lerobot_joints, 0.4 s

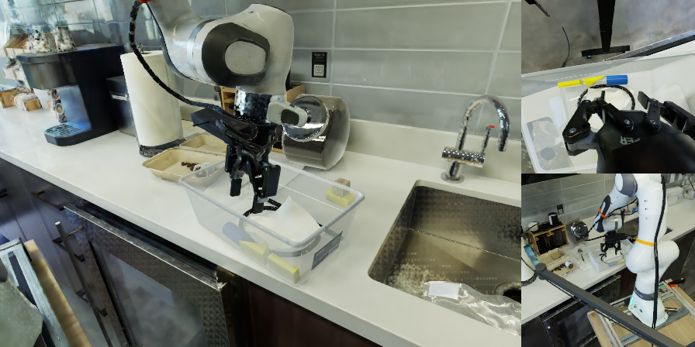R joints -1 15 -3 -140 4 143 1, 426 -23 83, -22 5 -97, 15 99 2, 76. Camera 81 -439 419, 61 65 -45, 71 -70 -6
{"j1.pos": -1.4, "j2.pos": 15.5, "j3.pos": -2.6, "j4.pos": -139.6, "j5.pos": 4.0, "j6.pos": 143.0, "j7.pos": 0.5, "grip.pos": 86}

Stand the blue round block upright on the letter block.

{"j1.pos": -0.4, "j2.pos": 16.4, "j3.pos": -3.1, "j4.pos": -141.5, "j5.pos": 1.4, "j6.pos": 146.3, "j7.pos": 0.6, "grip.pos": 86}
